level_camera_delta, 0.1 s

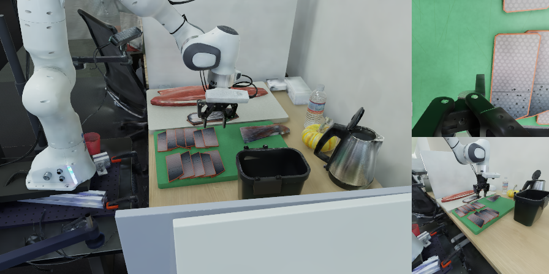R 33 645 992, -10 99 -2, -98 -10 -15, 66. Camera 741, 0 57 82, 100 0 0

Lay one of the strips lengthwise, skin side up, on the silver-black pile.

R495507512500501500499
